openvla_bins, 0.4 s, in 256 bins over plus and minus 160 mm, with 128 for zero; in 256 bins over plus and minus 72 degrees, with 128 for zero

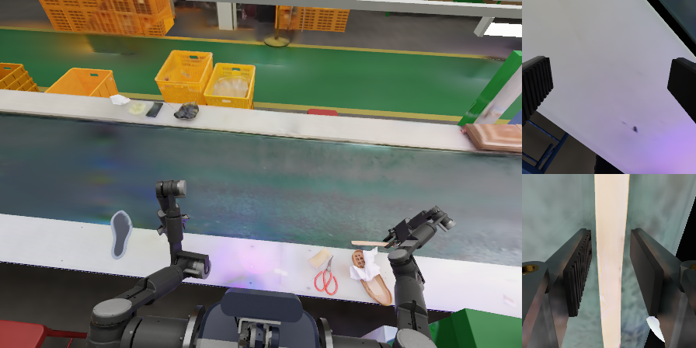R 669 368 1382, -23 62 75, -6 76 -65, 28. L -397 276 1224, -6 66 74, 80 -41 43, 75. Camera 1301, 2 -64 -77

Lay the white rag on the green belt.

129 128 128 128 128 128 254 128 128 128 128 128 128 255
